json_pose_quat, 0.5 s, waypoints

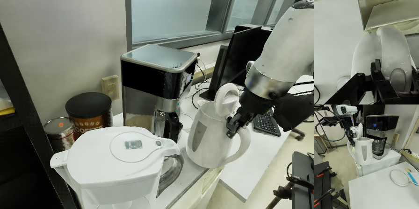R 443 71 323, 11 -11 -99, 36 93 -7, 33. Camera 430 525 650, 46 -70 -55, -80 -59 7
{"arm": {"position": [0.443, 0.071, 0.323], "rotation": [0.062, 0.180, 0.980, -0.047], "gripper": 0.033}}

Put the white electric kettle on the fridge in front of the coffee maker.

{"arm": {"position": [0.440, 0.026, 0.333], "rotation": [0.079, -0.142, 0.987, 0.006], "gripper": 0.000}}
